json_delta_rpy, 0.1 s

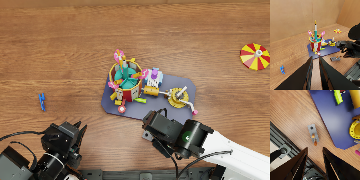R 129 -58 107, 13 14 -98, 75 -66 0, 38. L 140 179 279, 80 -45 -40, -50 -87 -2, 17. Camera 30 36 886, 33 -1 -94, -2 -100 0

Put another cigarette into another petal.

{"right": {"position": {"x": 0.4, "y": 0.3, "z": 0.9}, "grip": 0.42}}
